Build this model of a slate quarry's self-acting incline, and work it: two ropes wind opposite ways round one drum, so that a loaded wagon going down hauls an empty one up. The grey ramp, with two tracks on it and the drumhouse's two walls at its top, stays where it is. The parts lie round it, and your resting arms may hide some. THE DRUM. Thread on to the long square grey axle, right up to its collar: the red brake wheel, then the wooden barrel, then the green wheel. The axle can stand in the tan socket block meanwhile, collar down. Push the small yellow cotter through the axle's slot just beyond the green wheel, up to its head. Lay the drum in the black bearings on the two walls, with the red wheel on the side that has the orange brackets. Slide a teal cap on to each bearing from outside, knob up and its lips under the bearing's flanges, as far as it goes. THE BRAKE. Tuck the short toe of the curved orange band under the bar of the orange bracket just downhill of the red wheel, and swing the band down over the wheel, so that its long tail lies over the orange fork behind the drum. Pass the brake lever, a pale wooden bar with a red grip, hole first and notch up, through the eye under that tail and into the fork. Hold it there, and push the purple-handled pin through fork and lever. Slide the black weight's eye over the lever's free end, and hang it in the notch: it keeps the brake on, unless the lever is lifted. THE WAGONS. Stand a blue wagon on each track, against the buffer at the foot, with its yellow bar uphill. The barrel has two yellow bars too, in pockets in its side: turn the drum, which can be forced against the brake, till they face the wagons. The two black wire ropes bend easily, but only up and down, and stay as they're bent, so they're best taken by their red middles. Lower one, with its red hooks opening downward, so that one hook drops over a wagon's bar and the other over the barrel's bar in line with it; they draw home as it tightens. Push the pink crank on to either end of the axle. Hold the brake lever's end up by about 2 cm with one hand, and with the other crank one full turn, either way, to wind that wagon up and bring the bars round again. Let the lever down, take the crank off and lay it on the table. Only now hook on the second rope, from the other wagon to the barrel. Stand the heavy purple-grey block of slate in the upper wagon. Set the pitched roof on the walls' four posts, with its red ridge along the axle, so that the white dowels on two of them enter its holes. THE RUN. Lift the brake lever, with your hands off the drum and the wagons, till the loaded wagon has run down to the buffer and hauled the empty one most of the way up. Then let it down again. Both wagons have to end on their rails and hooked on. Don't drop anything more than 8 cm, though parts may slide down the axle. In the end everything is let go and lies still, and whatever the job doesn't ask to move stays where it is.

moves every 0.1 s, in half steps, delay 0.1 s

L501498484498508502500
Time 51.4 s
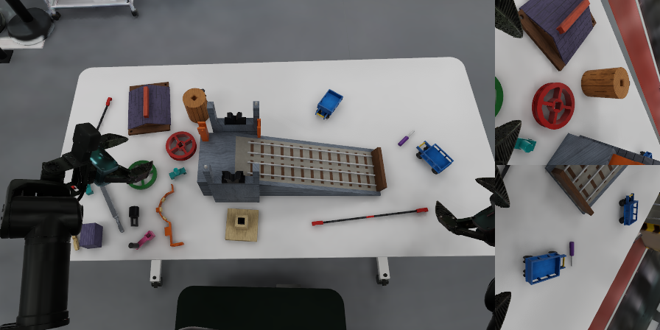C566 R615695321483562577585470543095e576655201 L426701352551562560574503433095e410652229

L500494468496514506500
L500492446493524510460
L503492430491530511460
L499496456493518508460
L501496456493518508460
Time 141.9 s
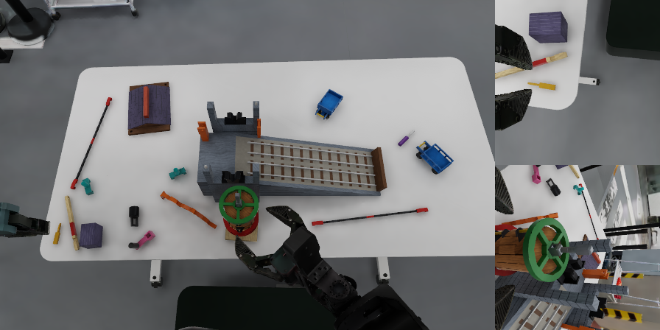C566 R494680298439544566574503567084e577650184 L373693293503600505400504491026e368588228

L494512502496512502500
L496512502496512504500
L496510502496510504500
L500506500498506502500
L500506500498506502500
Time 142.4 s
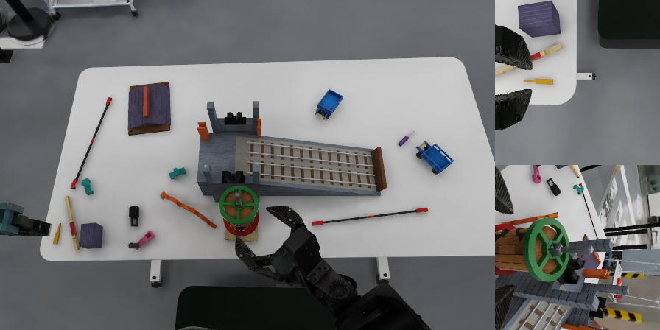C566 R494680298439544566574503567084e578650185 L371695294501600502400501500026e369590231

L498510498496508502500
L502510498496508500500
L502504498
hold
hold
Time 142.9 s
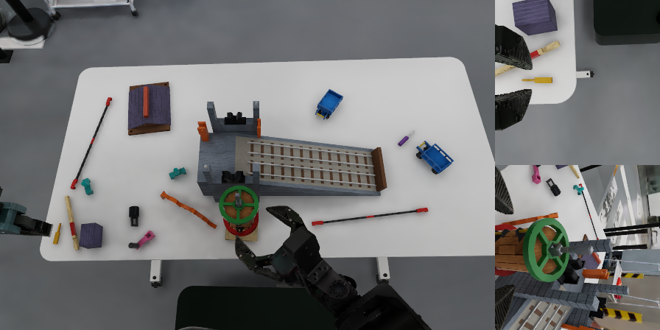C566 R494680298439544566574503567084e578650185 L371697294500600500400500505026e369591233

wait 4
R489508513500502502500 L500518500
R476516526 L500538498
R472518528500502500500 L500548494498498502500
R478514525 L499548492
R480514521 L500540496
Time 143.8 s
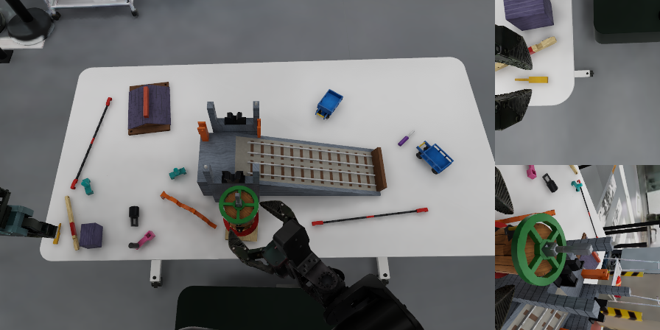C566 R490682303439544566575503566084e575652189 L371704294500600500400500504026e370592234

R485514519 L498532494
R491508511500502500460e506506523 L500526498
R498502504500502500460e515502517 L500524496
R500502500500498498460 L500514498500500500474
R500502500500498500460 L498506498500500500474
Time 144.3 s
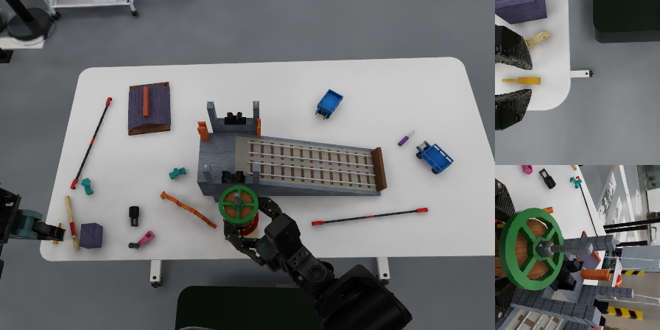C566 R487684306440544567575503566064e574654193 L371711294500600500400500504022e371595236

R500502500500500500460 L498502500500500500483
R500502500498500500460 L498502500500500500492
L498502500500500500492
L498502500500500500492
L498488500
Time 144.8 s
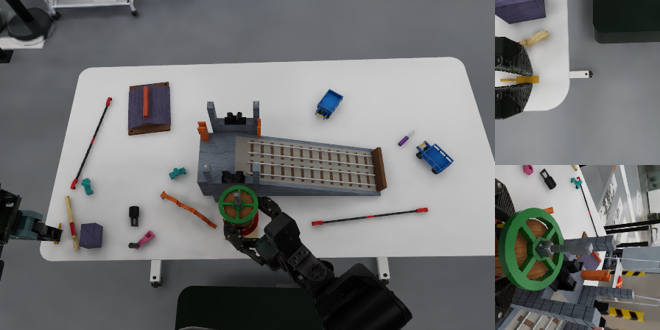C566 R487684306440544566575503566064e575654194 L371711293500600500400500504009e371595236

L498474498
L500464502
L502466506
L502472506
L502478504
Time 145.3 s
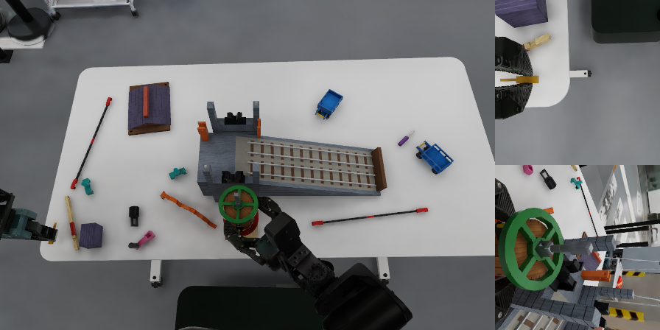C566 R487684306440545566575504566064e575654194 L371706293500600499400500504009e370593235

Re514498507 L502482504
Re515498509 L502482502
L502482502
L502482504
L502484504
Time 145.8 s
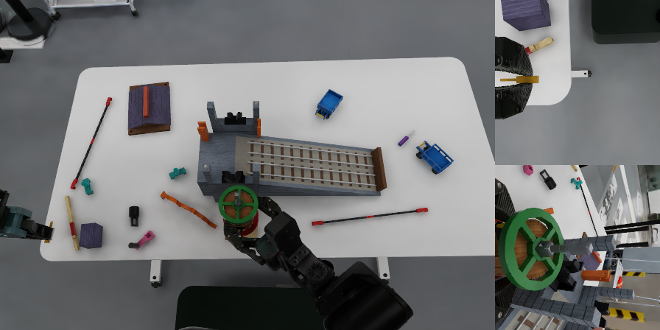C566 R487684306440545566575504566064e576654195 L371702293500600499400500504009e370592234

L502488504
L502494502
L502496502
L502496502
L502496502
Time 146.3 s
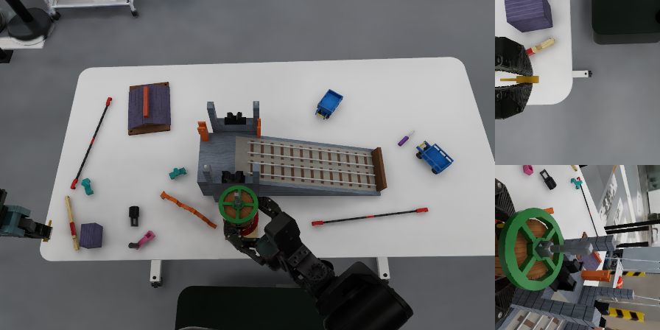C566 R487684306440545566575504566064e576654195 L371700293500600499400500504009e370591234

L502496502
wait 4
L522492498
L543486493498502498492
L559480492498506494492
L563476492498506494492
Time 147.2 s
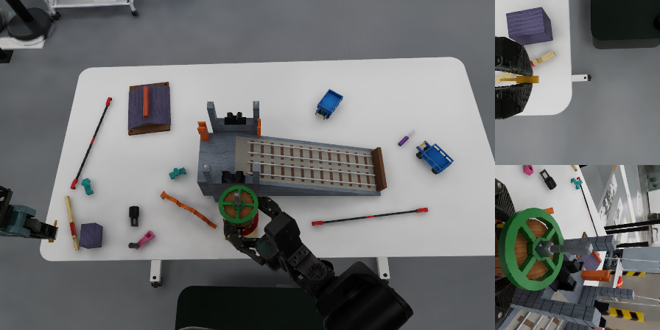C566 R487684306440545566575504566064e576654195 L377698292501600499400501505009e370591233

L561476492498504496492
L563478492498506496492
L565478491498506496492
L567476491498506494492
L542486495
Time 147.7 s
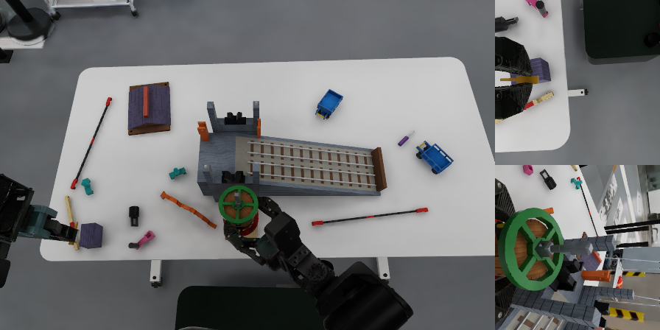C566 R487684306440545566575504566064e576654195 L393692289505600496401506510009e369590233

L540486497
L557480492500504498492
L569478489498506494492
L541488493
L543488493500504498492
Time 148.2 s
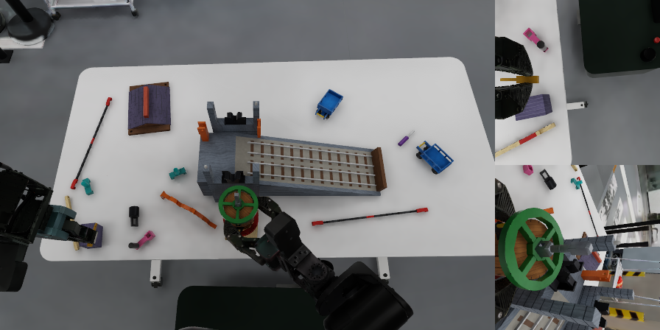C566 R487684306440545566575504566064e576654195 L406687288508600496401509513009e369590233

L557482490500504498492
L571478489498504494492
L543488493
L543488493
L557482490498502498492
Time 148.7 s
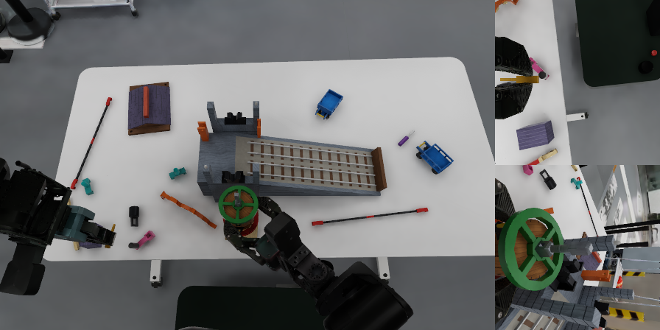C566 R487684306440545566575504566064e576654195 L419682286511599496402511514009e370591235

L573478487498506496492
L543488493
L543488491
L557482492498502498492
L573478487496504496492
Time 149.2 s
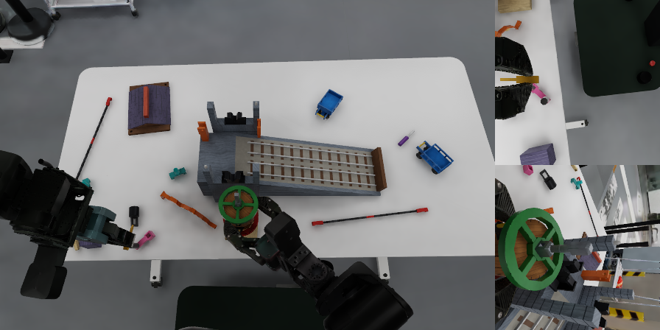C566 R487684306440545566575504566064e576654195 L432678284512599495402513516009e371592238

L543488493
L543488493
L557482492
L573478487498504498492e518526535
L543488491e512524523
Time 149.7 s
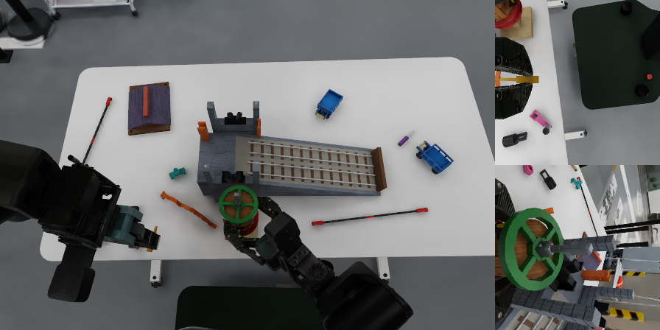C566 R487684306440545566575504566064e576654195 L446672282513599493402514517009e373594244

L547488493498500498492
L559482494
L573478491498502500492
L544488495
L546490497
